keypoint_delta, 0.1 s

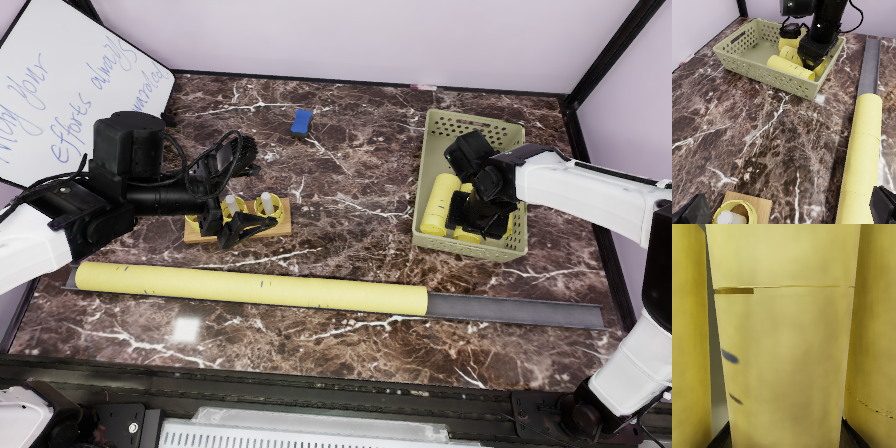R 280 690 350, 14 98 15, 96 -9 -28, 55. L -104 504 305, 84 47 28, 32 -1 -95, 92. Camera 724, 2 89 46, 100 -2 0

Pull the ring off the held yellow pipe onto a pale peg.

R500500500505500499496500501 L500500500501500496499500504
